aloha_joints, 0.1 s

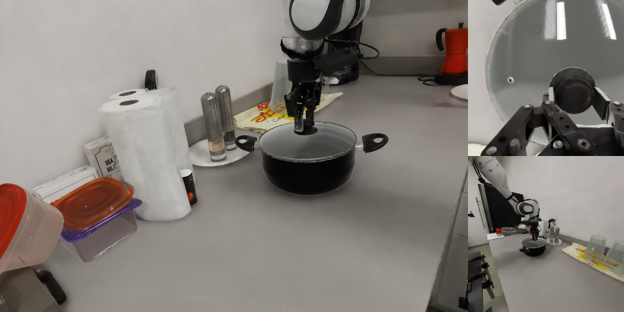R joints -7 23 0 -116 -2 139 0, 601 -65 147, 0 0 -100, 6 100 0, 45. Camera 248 590 436, 61 -66 -44, -77 -63 -13
[-0.119, 0.403, 0.008, -2.017, -0.031, 2.431, 0.002, 0.54]

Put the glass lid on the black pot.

[-0.119, 0.403, 0.008, -2.019, -0.031, 2.435, 0.002, 0.06]
